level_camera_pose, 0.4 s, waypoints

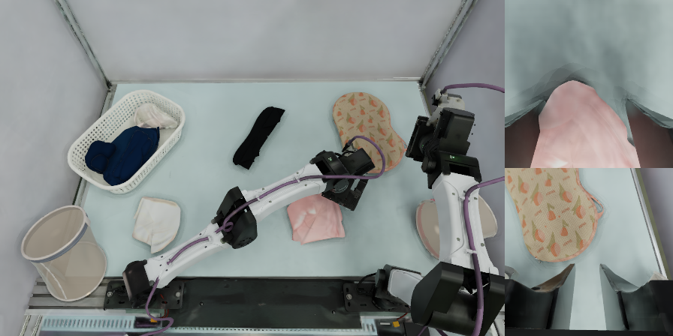R 401 746 499, 21 60 77, 97 0 -26, 28. L 216 943 454, 25 90 35, 86 -4 -51, 87. Camera 963, -2 86 51, 100 2 0
R600686375521560577597500474028 L554736363525590535586496449087

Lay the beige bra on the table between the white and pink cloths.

R600687375521560577597500474028 L544716362524590535586496449088
